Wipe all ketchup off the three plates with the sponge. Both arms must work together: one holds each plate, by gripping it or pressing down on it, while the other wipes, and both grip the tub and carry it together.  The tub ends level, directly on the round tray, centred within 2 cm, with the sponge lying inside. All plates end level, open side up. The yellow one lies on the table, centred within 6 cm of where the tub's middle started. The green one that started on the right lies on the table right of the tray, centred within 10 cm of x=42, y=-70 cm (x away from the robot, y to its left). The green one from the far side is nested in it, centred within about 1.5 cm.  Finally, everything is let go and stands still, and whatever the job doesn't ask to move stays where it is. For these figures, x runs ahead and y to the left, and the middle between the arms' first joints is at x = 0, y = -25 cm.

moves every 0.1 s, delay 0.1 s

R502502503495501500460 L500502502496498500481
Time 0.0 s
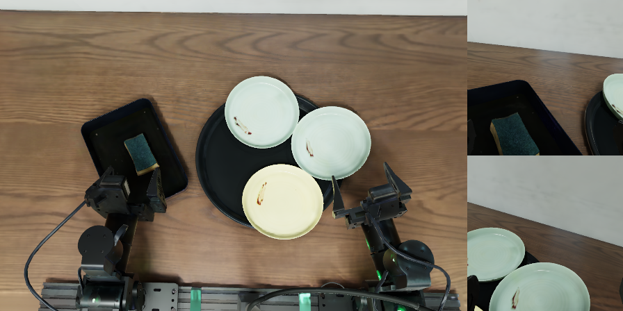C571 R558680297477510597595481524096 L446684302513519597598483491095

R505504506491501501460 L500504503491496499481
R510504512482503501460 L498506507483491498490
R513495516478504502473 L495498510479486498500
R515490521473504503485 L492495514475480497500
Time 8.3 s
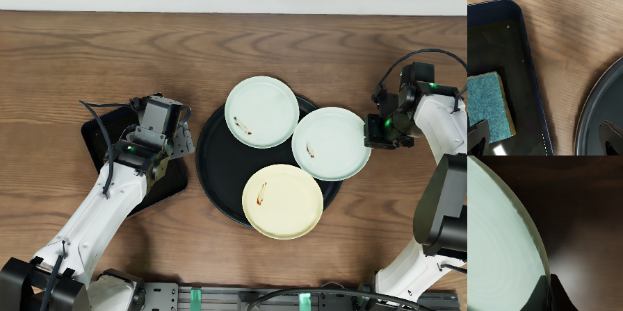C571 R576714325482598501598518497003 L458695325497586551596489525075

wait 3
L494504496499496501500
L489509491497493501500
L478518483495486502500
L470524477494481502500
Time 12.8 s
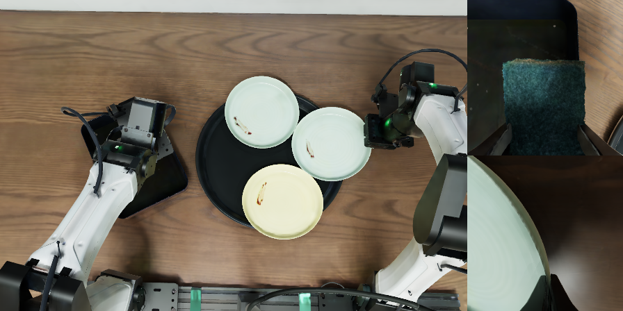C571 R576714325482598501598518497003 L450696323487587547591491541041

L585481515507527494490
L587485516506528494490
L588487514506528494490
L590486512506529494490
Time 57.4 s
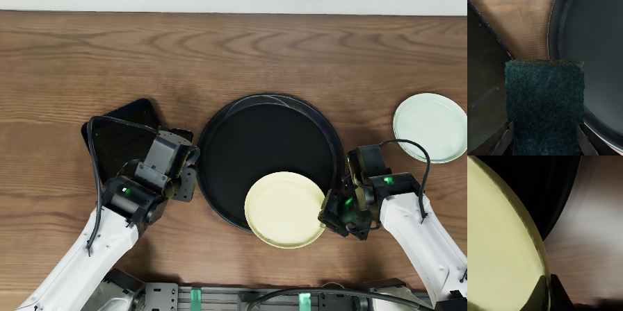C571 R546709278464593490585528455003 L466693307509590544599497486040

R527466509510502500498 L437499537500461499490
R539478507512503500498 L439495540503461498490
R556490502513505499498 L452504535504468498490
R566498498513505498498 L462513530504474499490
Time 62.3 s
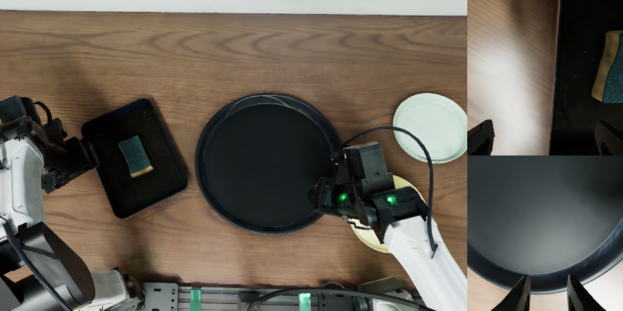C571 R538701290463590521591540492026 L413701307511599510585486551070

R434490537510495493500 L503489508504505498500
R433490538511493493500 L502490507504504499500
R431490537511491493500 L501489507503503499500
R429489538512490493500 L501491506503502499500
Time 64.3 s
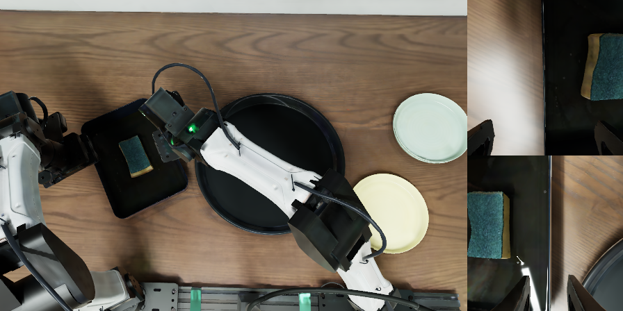C571 R465700320467591526588519545026 L414698309513598514587482546070

hold
hold
hold
hold
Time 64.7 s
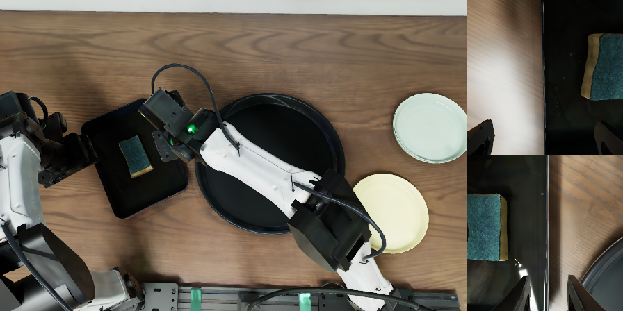C571 R465700320468591527588517544026 L414698309513598514587482546070

R496509503499500500506 L501510501500500500462
R493517506499500500506 L502520502500500501462
R488531511 L504538503499499500483
R485540515500499501500 L509555498496499498500
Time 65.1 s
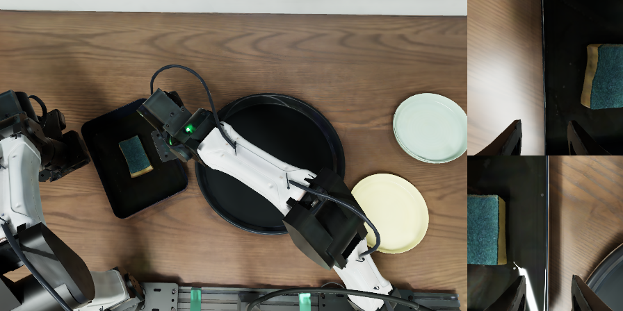C571 R463704321469591527588517544032 L412699312511598518587482545032

R485540516 L512559496494499498500
R488538515 L512555494494499498500
R490527513 L509543494495499499500
R491517511 L507536492496498499500
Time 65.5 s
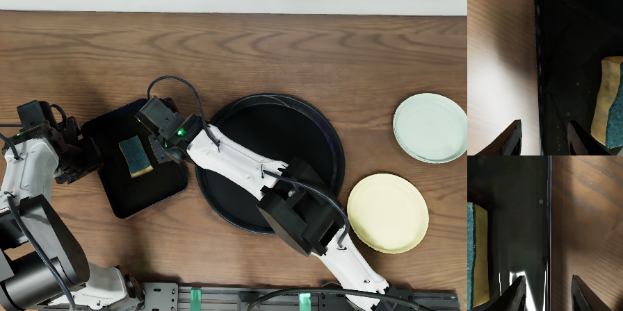C571 R459719325469591526588517545032 L414715314513598517587481545032

R494506508 L506524491496499499500
R496499506 L505516490496499499500
R497497505 L505511491497500500500
R498497505 L504510491497500500500
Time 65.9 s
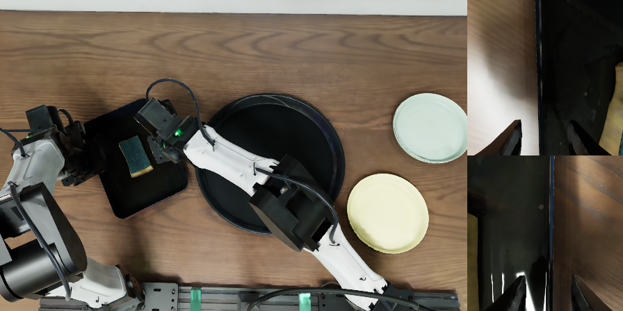C571 R457722326469591526588517545032 L415720314513598516586481546032

R499498504 L504510491497500500500
R499499503 L504510491497500500500
R500499503 L503508493
R500500502 L502505496
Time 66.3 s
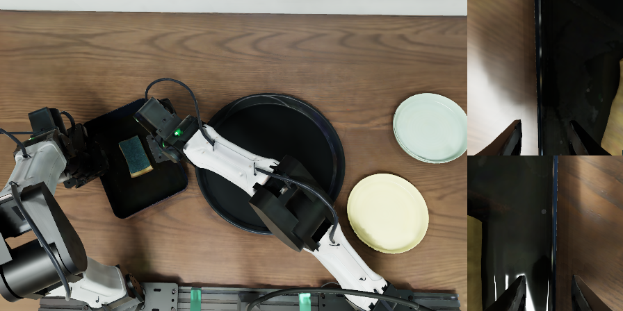C571 R457722327468591527587517546032 L416721313514598515586481547032

R501500502 L500503498
R501500502 L500502499
R501501502
hold
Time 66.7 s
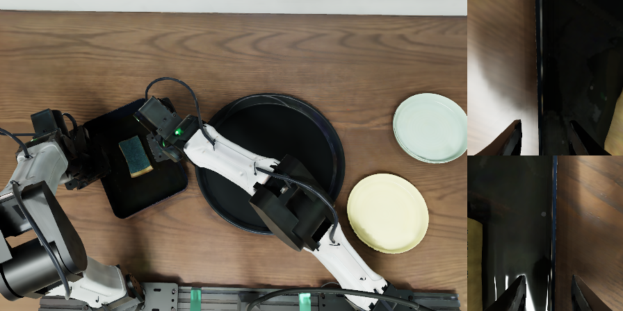C571 R457722327468591527587517546032 L416722312513598514586482547032

hold
hold
hold
hold
R500499499500499499469 L500499500500500500468
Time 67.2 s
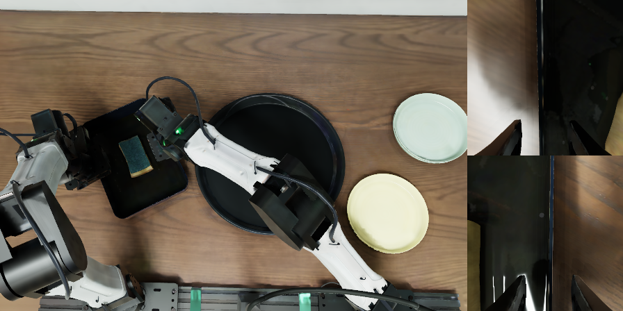C571 R457722327468591527587518545032 L416722312513598514586482547032

R500499499500499499469 L500499500500500500468
R501500499500500499491 L500499500500500500490
hold
hold
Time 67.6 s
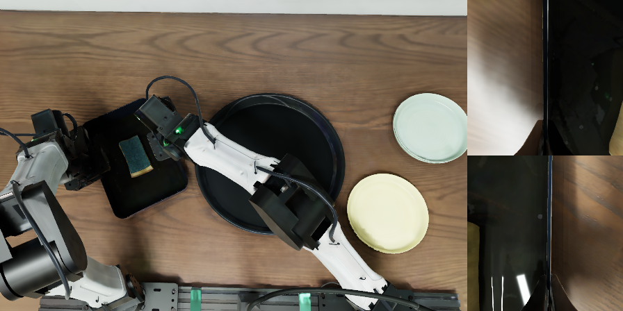C571 R457722328468591527587517546003 L416722312512598513587483547002

hold
R500490498 L501490500
R500482498 L502481500
R499469499 L500468502
R498459501 L498458505503500501498
R497449504503500503499 L497448511506500502498
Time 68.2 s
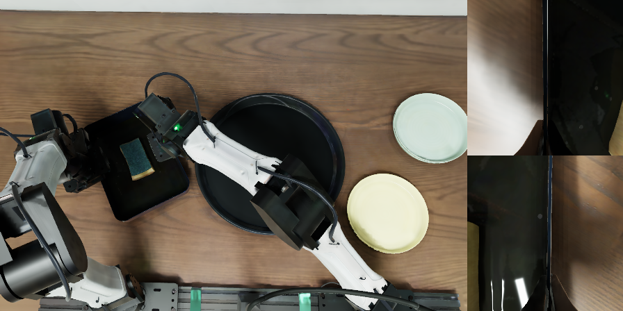C571 R458720325471593522587517546003 L417720309515599508586483549003

R497441508506501504499 L497441515509501503498
R510441509507501504499 L510443516510501503498
R524444509507502504499 L523446516510502502498
R546455508507502503499 L545458516510502500498
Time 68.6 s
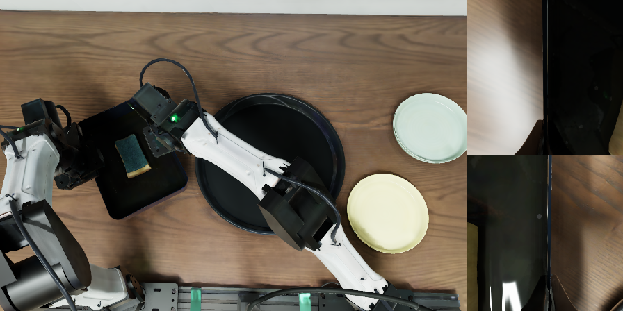C571 R459710325470593521587518546003 L418709308513599507585486550002

R562467505506502503499 L561470514509502500498
R571477502504501502499 L571480510507502499498
R573484500503500502499 L574486503505500498498
R571487499503499502499 L572489501505499498498
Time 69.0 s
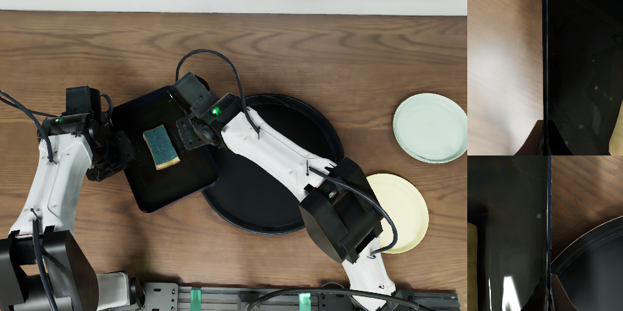C571 R479704327470593524588517544003 L438703311512599509587485547002

R571487499504499502499 L572489502505499499498
R571486499505499502499 L572488502505499499498
R571486500505499503499 L572488503505499499498
R571487502505499503499 L572488506505499499498
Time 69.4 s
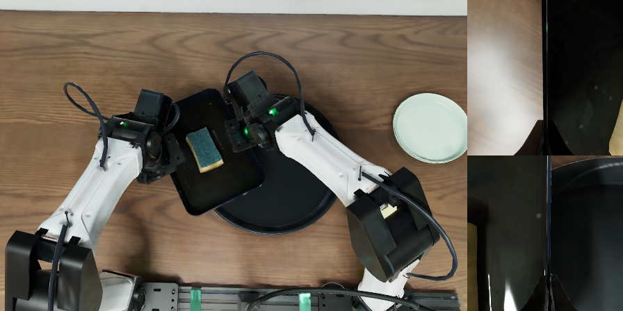C571 R503704326471593522588517544003 L462704310512599509587485547003

R572486504506499502499 L573489509505500498498
R569487504506500502499 L569489509505500498498
R566488503506500502499 L566490508505500499498
R550500502506500503499 L551501507504500499498
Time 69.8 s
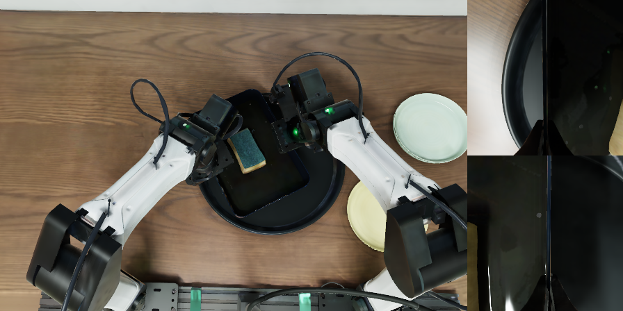C571 R527704326470593522588518544003 L485704310512599510587484547003

R536511501506500502499 L537513506504500499498
R518522500504500503499 L519524505
R508528500504499502499 L509530504
R500529498502499502499 L502529501
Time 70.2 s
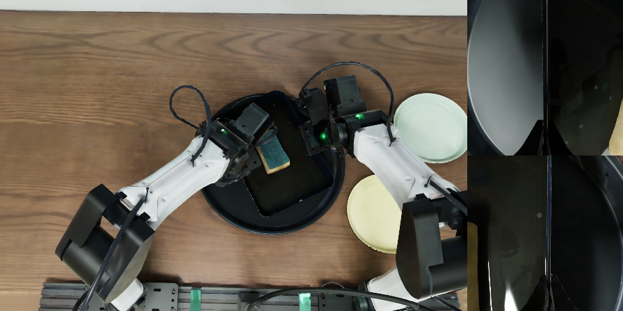C571 R539710327470592526588516544003 L497711312513598514587482545003

R498528494 L500526497
R499520495 L500519498
R499516496 L501515499
R499509496 L500508499
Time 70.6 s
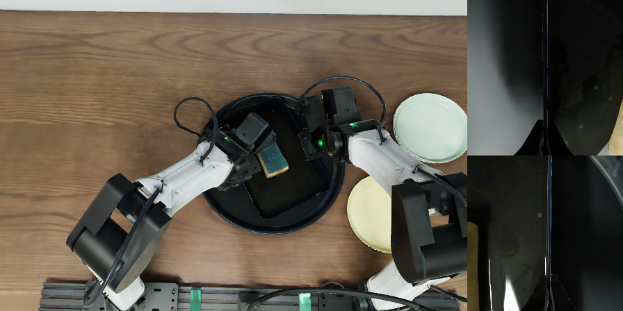C571 R539719327470592526588516544003 L497720311513598514587482546002

R499504496 L500503499
R499500496
R499500496
R499500496
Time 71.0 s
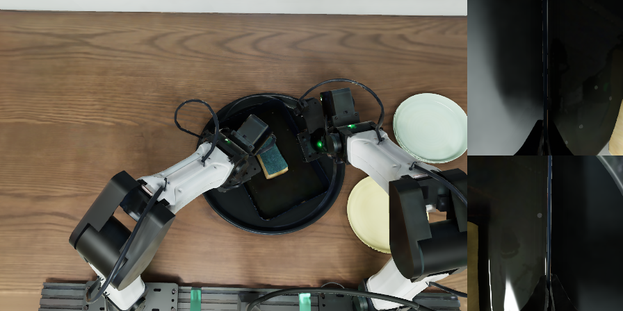C571 R539721327470592526588517544003 L497721311513598513587482546002

R499500496
R499500496
R499500496
R499500496
R500500496
R499500496
R499500496
R499500496
R499500496500500502540 L500499500500500499540
R499500496500500502540 L500498500500500499540
R500500495500500501537 L500497501500500500537
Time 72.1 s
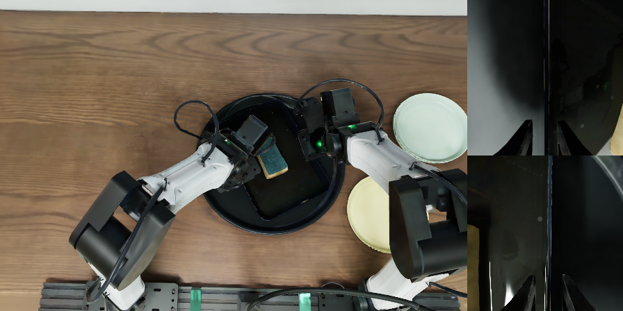C571 R538721327469591527588517545030 L497722311513598513587482546030

R501500495499500501514 L500495503501500500514
R501489497501500501506 L500486504502500499506
R501479499503500501500 L500478503503500499500
R501466500505501501500 L501464504505500497500
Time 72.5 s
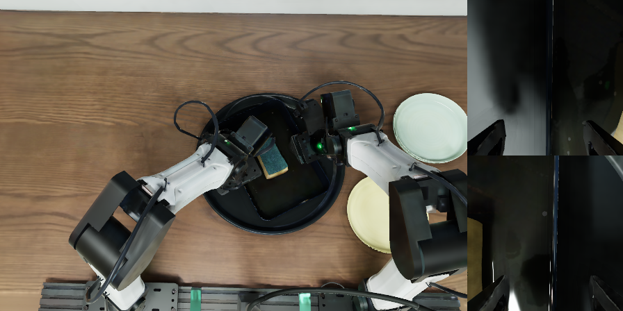C571 R538720326468591526587518545055 L497721310514598511587483546054

R502458501507501501500 L503454506507500496500
R501454502508501501500 L505448508508500495500
R501451504509500501500 L506446510508500495500
R503449505509501501500 L507446509508500494500
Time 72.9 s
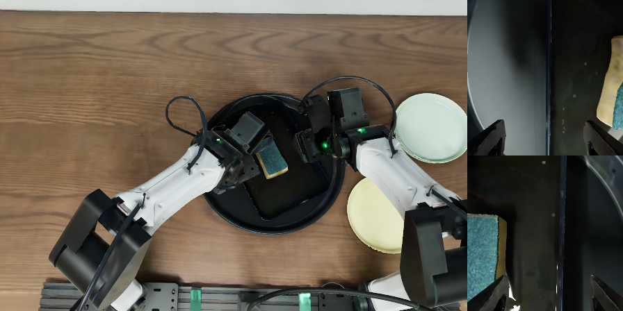C571 R539710324467589531587517546055 L496710309516598514587479545054

R505445508510502501500 L509447507508500494500
R518451505511507500500 L520457500506502494500
R531459501511512499500 L531466494505503494500
R552472492509519498500 L548481483502505494500
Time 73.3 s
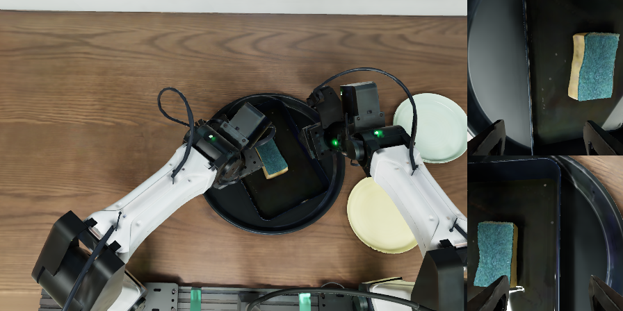C571 R541696324466586539588514545055 L500698308521596519586472542054

R567486481506524496500 L558491476500506493500
R576495476504528495500 L567498471498506493500
R578495475504529494500 L571505471497506493500
R578495475505529494500 L573506470496505493500
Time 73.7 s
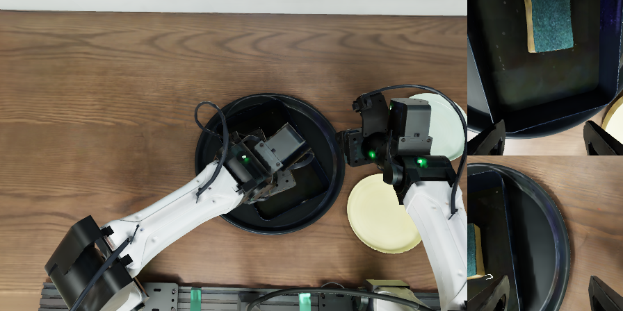C571 R561689319479581555597509523055 L518696299529594517589467533054

R578495474504529494500 L573505470496505493500
R578495474504529495500 L571503471497505493500
R577494475504528495500 L567504473497505494500
R576494474504527495500 L554505479497503495500
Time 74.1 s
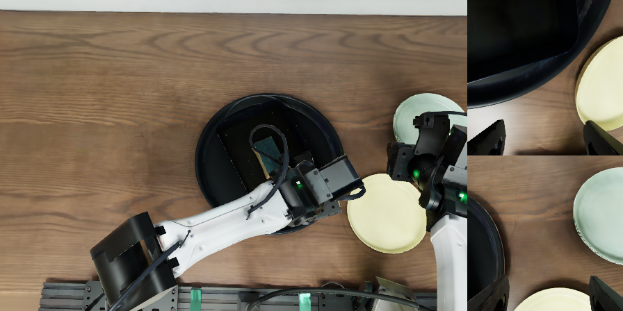C571 R586687311502578563599505490055 L541698287536593510589463525054

R575494474505526494500 L543507486498502496500
R574494474505526495500 L526512494499500497500
R572494473504525496500 L517517500
R566496476503523497500 L509514502
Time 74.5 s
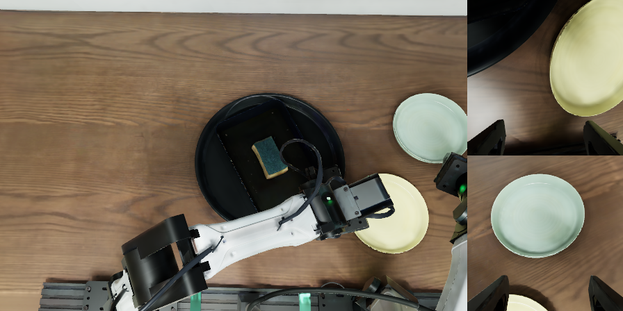C571 R612684302528571564591502458055 L553701282541591507588458522054

R561497479503521498500 L502514500
R547495485503516498500 L499513499499499503500
R536493490503513499500 L500513499499499503500
R522491496502508499500 L500512499499499503500
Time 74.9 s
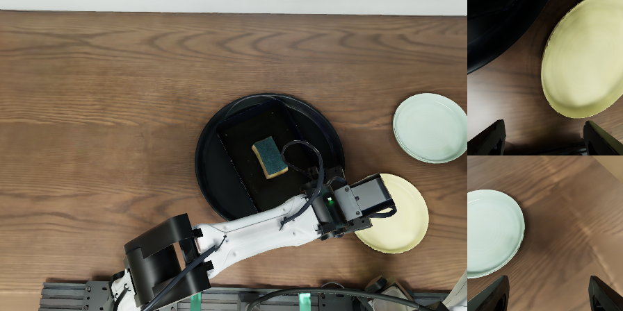C571 R629685296542569559580502440055 L554702282543590507587457522054

R515490500501505499500 L500512499
R511489502501503498500 L500510500
R510489502501503498500 L500505500
R509490501501503498500
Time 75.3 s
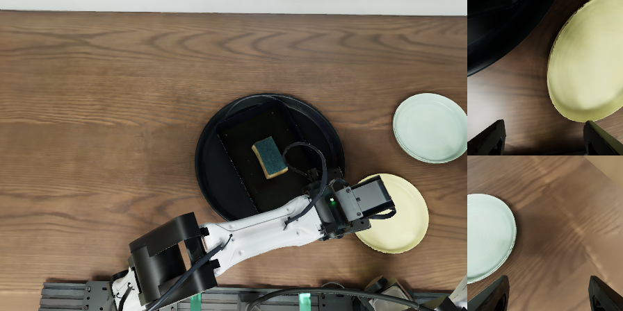C571 R631685295544569558578503438055 L554704282541591506588459523054

R509490501501503498500
R508492501500502498500
R506496500
R503499499
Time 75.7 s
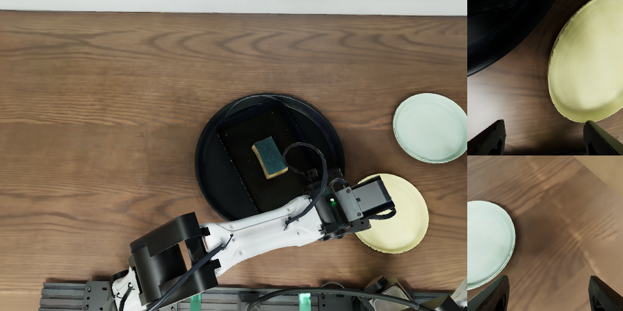C571 R633683296545568558578503437055 L554705282540591506588459524054

hold
hold
hold
hold
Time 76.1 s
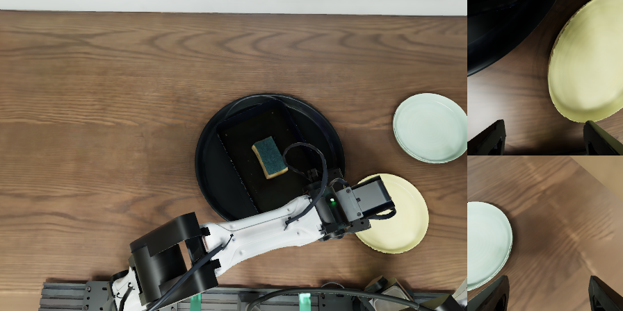C571 R634683295546568558577502436055 L554705282540591506588459524054

L504507502500500499471
L506515503500500499471
L509529504500500500487
L509541505
